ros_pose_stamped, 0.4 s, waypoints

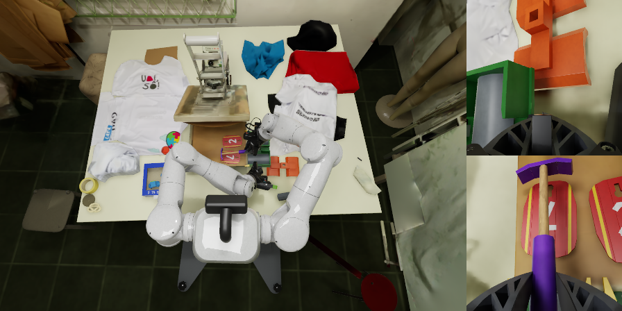R 401 -83 181, -20 48 -85, 97 0 -24, 19. L 316 -162 94, 52 -43 -74, -82 -1 -57, 10. Camera -15 -31 1343, 32 2 -95, 2 -100 -1
right_pose: {position: {x: 0.4013, y: -0.0828, z: 0.1808}, orientation: {x: -0.702, y: -0.658, z: -0.094, w: 0.256}}
right_gripper: {position: 0.0188}
left_pose: {position: {x: 0.3165, y: -0.1619, z: 0.0941}, orientation: {x: -0.615, y: 0.700, z: -0.358, w: 0.058}}
left_gripper: {position: 0.0100}

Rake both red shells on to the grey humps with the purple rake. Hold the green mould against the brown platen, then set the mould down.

right_pose: {position: {x: 0.4017, y: -0.0745, z: 0.1770}, orientation: {x: -0.701, y: -0.659, z: -0.093, w: 0.256}}
right_gripper: {position: 0.0000}
left_pose: {position: {x: 0.3148, y: -0.1593, z: 0.0921}, orientation: {x: -0.617, y: 0.701, z: -0.353, w: 0.057}}
left_gripper: {position: 0.0000}
